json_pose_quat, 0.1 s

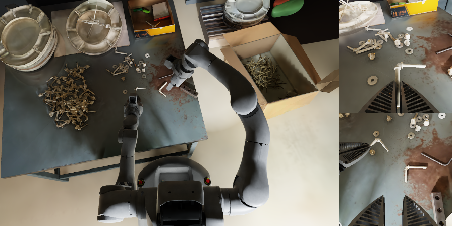R 585 17 218, 5 30 -95, 77 -62 -15, 32. L 592 227 84, 77 4 -64, -3 -100 -10, 6. Camera 4 30 1389, 34 0 -94, -2 -100 0
{"right": {"position": [0.585, 0.017, 0.218], "rotation": [0.125, -0.895, -0.419, -0.084], "gripper": 0.032}, "left": {"position": [0.592, 0.227, 0.084], "rotation": [0.038, -0.904, 0.032, -0.425], "gripper": 0.006}}

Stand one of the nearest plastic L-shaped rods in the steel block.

{"right": {"position": [0.584, 0.017, 0.217], "rotation": [0.127, -0.896, -0.418, -0.083], "gripper": 0.034}, "left": {"position": [0.566, 0.206, 0.095], "rotation": [0.045, -0.890, 0.086, -0.445], "gripper": 0.000}}
